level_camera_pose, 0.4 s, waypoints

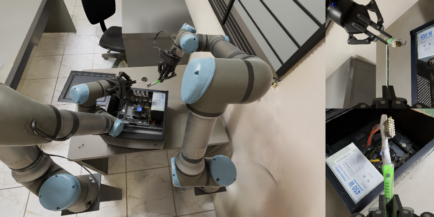R 36 728 616, -43 82 -37, -71 -5 70, 14. L -119 681 553, 62 48 62, 7 76 -65, 3. Camera 980, 6 87 50, 100 -6 0
R509682404457582463429495570014 L470670388562548562507576435003

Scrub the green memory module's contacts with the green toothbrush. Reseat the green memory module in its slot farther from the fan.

R505680401457582462429495570000 L470671388562548562506576435000
